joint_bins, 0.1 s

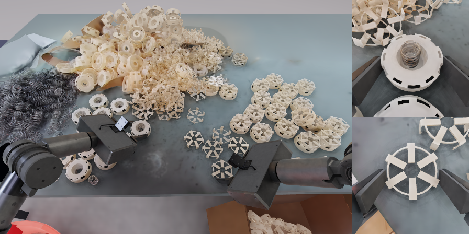R joints 127 -79 -120 -90 38 88 -16, 452 -102 22, 30 40 -86, 79 -61 -1, 58. L joints -98 -92 115 -99 -20 58 23, 591 168 20, 56 -56 -62, -71 -71 0, 63. Camera 279 49 533, 58 -1 -82, -1 -100 1

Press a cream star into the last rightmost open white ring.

133 127 129 127 131 135 127 146 125 131 130 126 119 133 132 182
